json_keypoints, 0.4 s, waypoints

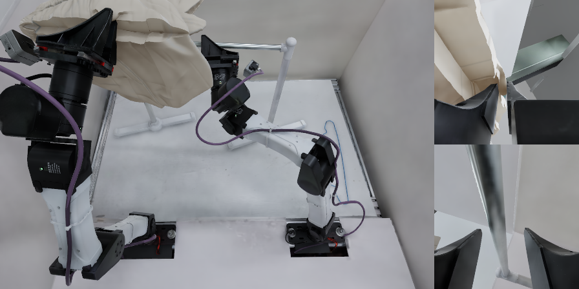R 444 73 474, 94 2 35, 35 -1 -94, 55. L 221 228 706, 86 -20 47, -46 11 88, 9. Camera -161 47 956, 49 0 -87, -1 -100 -1
{"right": {"points": [331.9, 71.1, 432.2, 431.5, 73.3, 508.7, 457.4, 72.5, 438.8]}, "left": {"points": [117.6, 252.1, 649.8, 213.8, 229.2, 719.3, 227.2, 226.0, 693.5]}}

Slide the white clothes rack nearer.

{"right": {"points": [262.0, 60.1, 407.4, 359.9, 62.3, 486.2, 387.4, 61.5, 416.2]}, "left": {"points": [117.6, 252.1, 649.8, 215.9, 228.7, 715.2, 225.1, 226.5, 697.6]}}
